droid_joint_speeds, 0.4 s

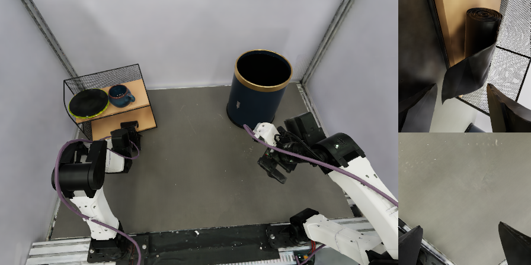R joints 22 56 63 -67 -7 -30, 193 -226 211, 40 30 -86, 77 -62 15, 88. L joints -2 110 38 42 -11 -96, 456 289 36, 85 16 -50, 49 8 87, 60. Camera -98 39 858, 55 -4 -84, -7 -100 0

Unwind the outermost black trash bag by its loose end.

[0.00, 0.00, 0.00, 0.00, 0.00, 0.00, 0.00, 0.01, 0.02, 0.02, 0.00, 0.01, 0.00, 0.32]
